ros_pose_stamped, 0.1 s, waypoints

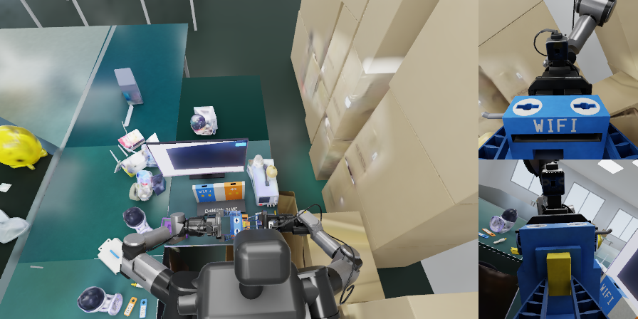R 326 -16 253, 1 100 2, 87 -2 49, 23. L 312 25 279, -1 -100 2, -87 0 -49, 84. Camera -94 36 1450, 55 -3 -83, -5 -100 0
right_pose: {position: {x: 0.3257, y: -0.0158, z: 0.2529}, orientation: {x: -0.358, y: -0.601, z: -0.618, w: 0.358}}
right_gripper: {position: 0.0231}
left_pose: {position: {x: 0.3120, y: 0.0251, z: 0.2787}, orientation: {x: 0.350, y: -0.607, z: 0.614, w: 0.364}}
left_gripper: {position: 0.0840}

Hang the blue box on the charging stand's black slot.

right_pose: {position: {x: 0.3269, y: -0.0125, z: 0.2507}, orientation: {x: -0.348, y: -0.598, z: -0.622, w: 0.367}}
right_gripper: {position: 0.0055}
left_pose: {position: {x: 0.3143, y: 0.0271, z: 0.2744}, orientation: {x: 0.359, y: -0.610, z: 0.612, w: 0.354}}
left_gripper: {position: 0.0662}
